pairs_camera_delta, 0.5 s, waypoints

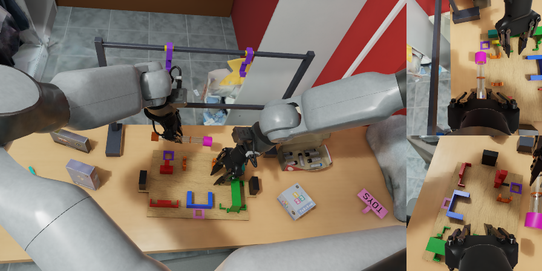R 34 133 925, -48 57 67, -27 -82 50, 34. L -68 11 917, 21 42 88, -2 90 -43, 21. Camera 873, 14 -55 -83

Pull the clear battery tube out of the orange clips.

R: position x=+0 y=+0 z=+0 rotation rx=+0.0 ry=+0.0 rz=+0.1 grip=+1 | L: position x=-59 y=+110 z=-82 rotation rx=-2.2 ry=+0.6 rz=+3.0 grip=-12
